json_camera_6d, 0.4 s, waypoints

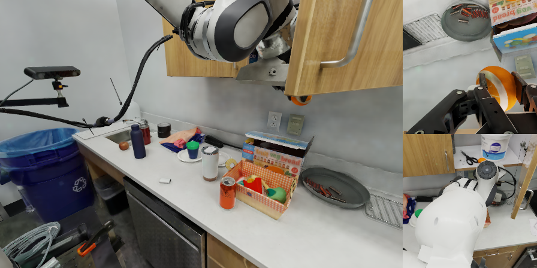R 273 -107 455, 60 53 59, -51 -31 80, 34. Camera 531, -2 -93 -38
{"arm": {"position": [0.273, -0.107, 0.455], "rotation": [-0.611, 0.787, -0.085, -0.512, -0.311, 0.801], "gripper": 0.034}}

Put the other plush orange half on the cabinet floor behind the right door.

{"arm": {"position": [0.354, -0.207, 0.401], "rotation": [-0.605, 0.784, 0.138, -0.270, -0.365, 0.891], "gripper": 0.000}}
